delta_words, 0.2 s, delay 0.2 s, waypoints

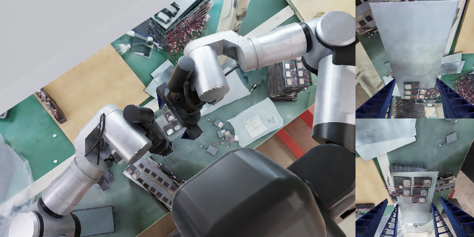R -15 932 192, -21 96 -16, 59 0 -81, 102. L -49 945 166, 21 97 15, -59 0 81, 79. Camera 1119, 0 98 21, 100 0 0

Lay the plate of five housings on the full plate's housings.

R left 6 down 10 near 4 tipaway 0 open 1 L near 1 tipaway 0 close 4
